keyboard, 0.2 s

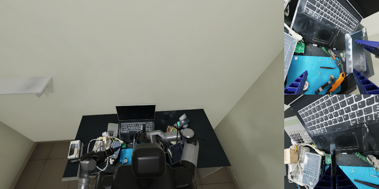R -78 1121 498, -46 75 48, 85 53 -1, 7. L -239 1108 395, 56 54 63, 69 -72 1, 85. Camera 1313, -1 73 68, 100 2 0

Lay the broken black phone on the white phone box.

R> a10 s2 j1 x7 L> d10 r1 w1 e1 l1 x1
